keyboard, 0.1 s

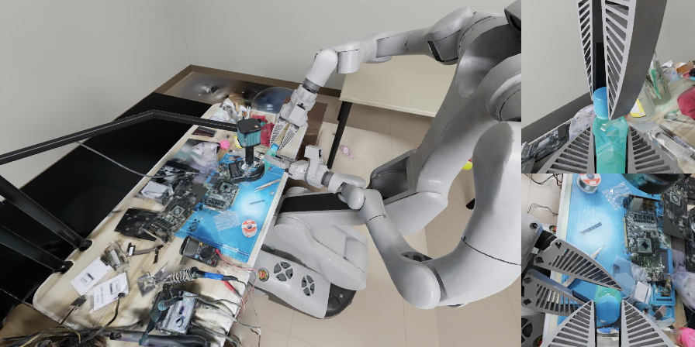R 61 585 673, -42 89 -18, -88 -36 30, 27. L 42 635 662, -78 15 61, 61 43 67, 35. Camera 748, 0 74 67, 100 0 0

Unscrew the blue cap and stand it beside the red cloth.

R> i5 q9 j2 x10 L> d1 f1 x10
